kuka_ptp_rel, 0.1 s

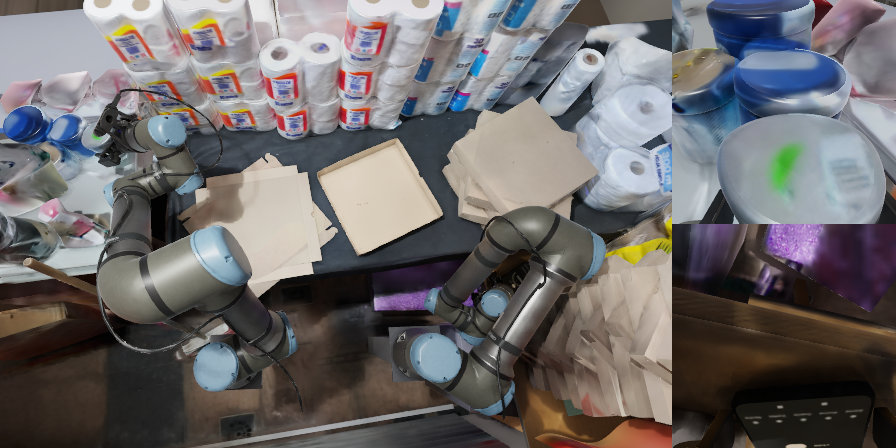R joints -123 -158 -147 64 71 -152, 202 -673 -167, 22 -51 -83, 92 40 0, 88. L joints -65 -110 -104 -11 130 -32, 606 600 272, 24 82 -52, 96 -28 0, 87. Camera 67 0 1205, 29 -4 -96, -4 -100 3

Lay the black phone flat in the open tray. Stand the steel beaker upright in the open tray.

R: GRIP(47.6)
L: PTP_REL {A1 0.03, A2 0.00, A3 -0.08, A4 -0.06, A5 -0.03, A6 -0.07}
L: GRIP(47.6)
